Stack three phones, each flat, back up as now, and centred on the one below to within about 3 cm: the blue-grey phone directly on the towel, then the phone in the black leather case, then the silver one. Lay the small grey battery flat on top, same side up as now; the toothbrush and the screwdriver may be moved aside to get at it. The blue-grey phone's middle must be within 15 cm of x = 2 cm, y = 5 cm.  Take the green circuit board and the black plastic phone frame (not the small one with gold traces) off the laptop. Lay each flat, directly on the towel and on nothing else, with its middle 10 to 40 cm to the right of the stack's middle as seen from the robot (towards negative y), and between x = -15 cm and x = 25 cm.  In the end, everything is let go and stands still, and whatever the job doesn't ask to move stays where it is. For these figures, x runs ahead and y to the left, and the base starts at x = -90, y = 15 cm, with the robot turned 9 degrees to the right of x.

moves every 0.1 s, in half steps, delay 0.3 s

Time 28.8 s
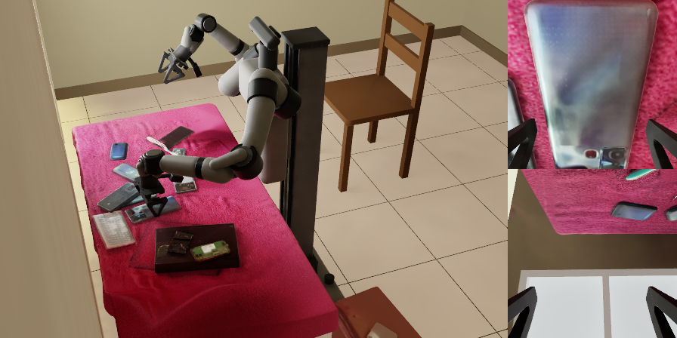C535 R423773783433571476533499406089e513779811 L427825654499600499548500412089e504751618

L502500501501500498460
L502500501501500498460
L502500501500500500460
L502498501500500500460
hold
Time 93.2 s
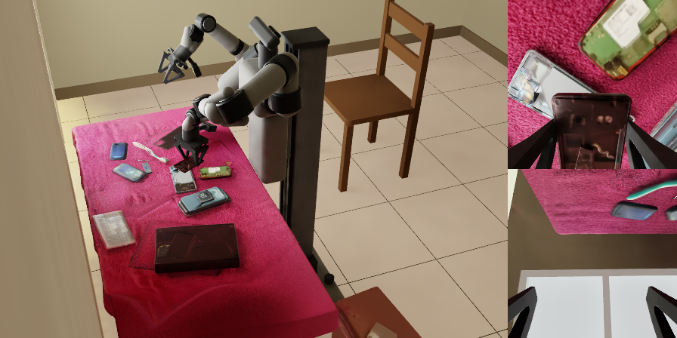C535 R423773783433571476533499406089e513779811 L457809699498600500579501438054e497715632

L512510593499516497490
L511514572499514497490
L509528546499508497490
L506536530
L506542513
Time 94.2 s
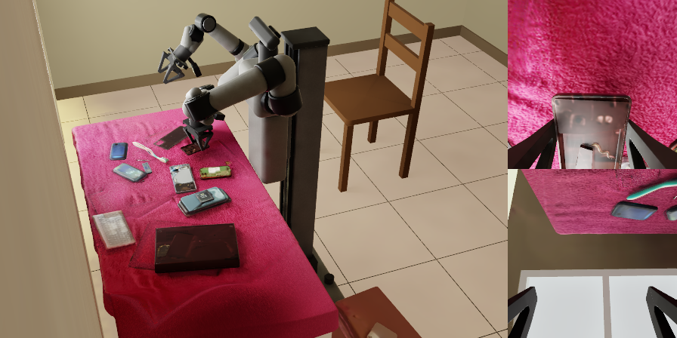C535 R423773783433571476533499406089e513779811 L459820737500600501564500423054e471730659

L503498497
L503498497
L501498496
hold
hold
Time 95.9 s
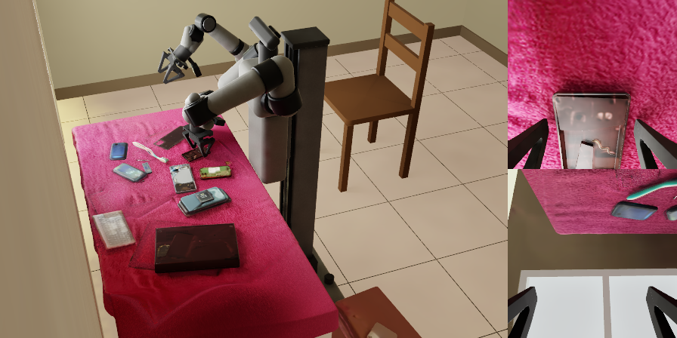C535 R423773783433571476533499406089e513779811 L460825737501600500563499423070e471735659

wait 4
L500482500
L500466500
L500442500
L499428496
L509412474498504499521
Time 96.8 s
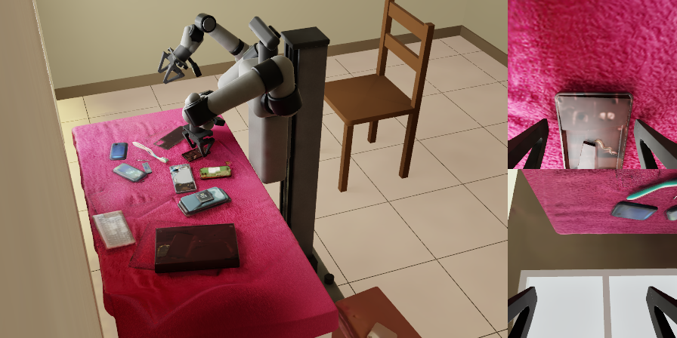C535 R423773783433571476533499406089e513779811 L459824738500600501563501422070e471734659

L517404453498508499521
L527406418496518499512
L533416393496524499500
L532422384496524501500
L524422390497522503500
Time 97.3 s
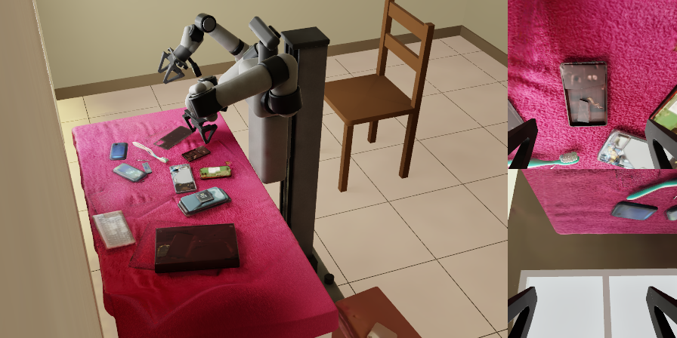C535 R423773783433571476533499406089e513779811 L462805733500600502557502418089e478722651

L521434405499518504500
L520444420497514503500
L511458445497510503500
L508468460497508501500e563458501
L505482479e537466509
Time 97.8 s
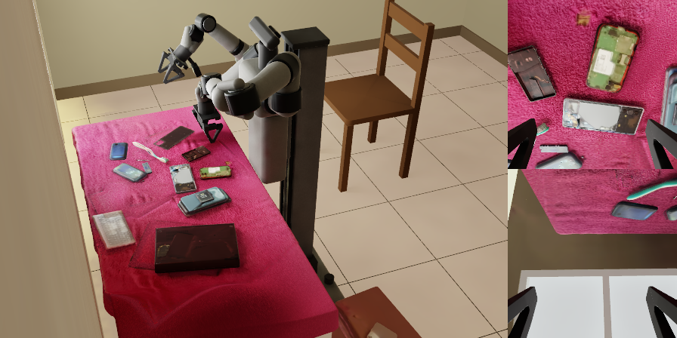C535 R423773783433571476533499406089e513779811 L471789710501600501537501407089e503708631

L499490491
L498496499
L498496499
L500496500
L500496500
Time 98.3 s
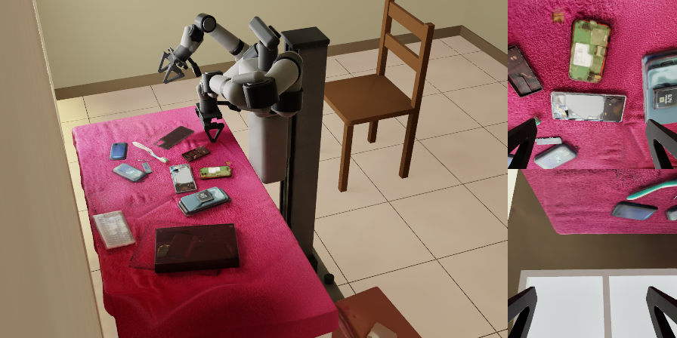C535 R423773783433571476533499406089e513779811 L473784703500600499531499405089e514702629

hold
hold
hold
hold
hold
hold
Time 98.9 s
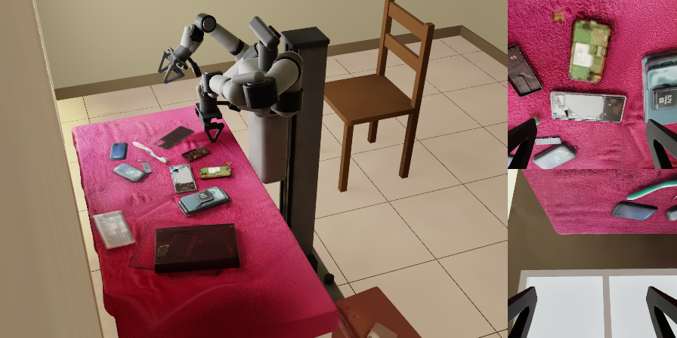C535 R423773783433571476533499406089e513779811 L473784703500600499532499405089e514702629

hold
hold
hold
hold
hold
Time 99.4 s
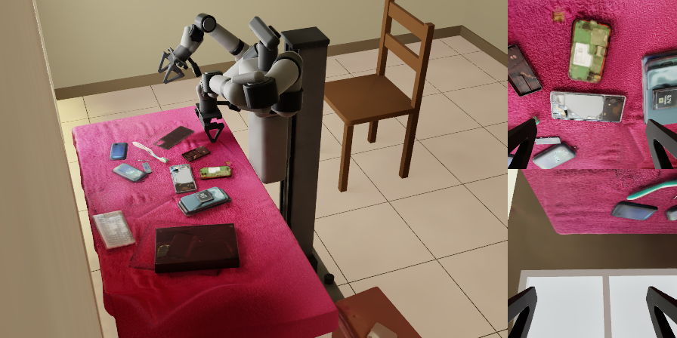C535 R423773783433571476533499406089e513779811 L472784703500600499532500405089e515702629

hold
hold
hold
hold
hold
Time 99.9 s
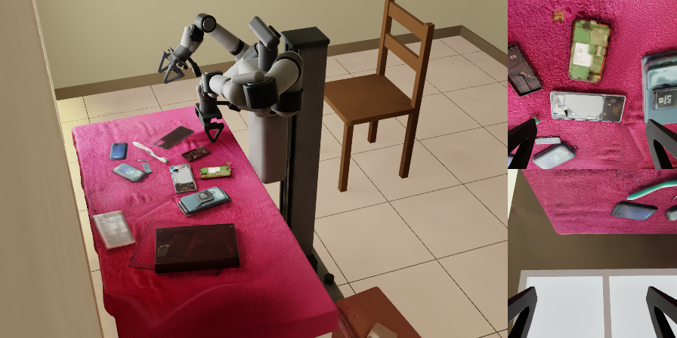C535 R423773783433571476533499406089e513779811 L472784703500600499532500405089e515702629

done
